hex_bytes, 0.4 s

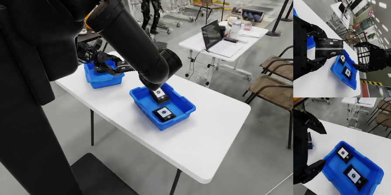R 5 513 879, 16 93 32, -28 35 -89, 103. L -146 544 952, 86 50 9, -10 34 -94, 74. Camera 697, 0 63 78, 100 -1 0

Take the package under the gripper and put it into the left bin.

BABBBA89A68372FC2E0034C065754288159937E89B
